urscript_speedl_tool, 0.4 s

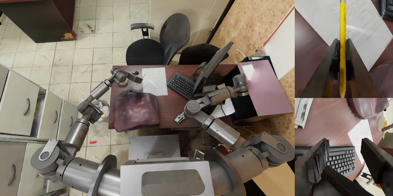R 360 1048 359, -67 73 16, -64 -67 37, 40. L -66 1165 562, 57 80 17, 71 -38 -60, 6. Camera 1259, -1 95 32, 100 1 0

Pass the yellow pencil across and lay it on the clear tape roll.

speedl(in_tool([0.000, 0.000, 0.000, 0.00, 0.00, 0.00]), a=5) # right
rq_move(149) # right
speedl(in_tool([-0.101, -0.303, -0.192, 0.29, -0.20, 0.36]), a=5) # left
rq_move(255) # left
